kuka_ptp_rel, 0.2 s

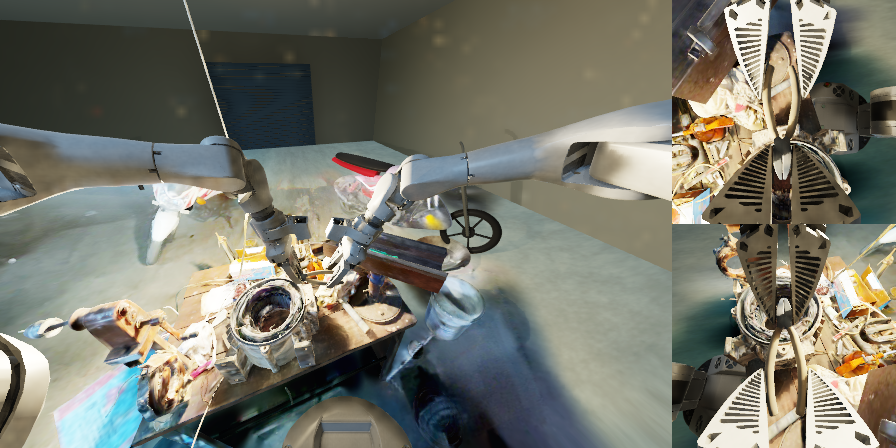R joints 54 -39 -116 -108 66 -34 33, 461 56 276, -4 50 -87, 100 8 0, 59. L joints -61 61 115 -124 -49 56 -46, 450 152 289, 2 -22 -97, -100 -10 0, 26. Base. Camera 51 27 760, 83 1 -56, 0 -100 -1

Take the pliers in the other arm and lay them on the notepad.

R: PTP_REL {A1 0.00, A2 0.00, A3 0.00, A4 -0.01, A5 0.00, A6 0.02, A7 0.11}
R: GRIP(17.9)
L: PTP_REL {A1 0.01, A2 0.14, A3 -0.03, A4 -0.25, A5 -0.04, A6 0.13, A7 0.15}
L: GRIP(0.0)
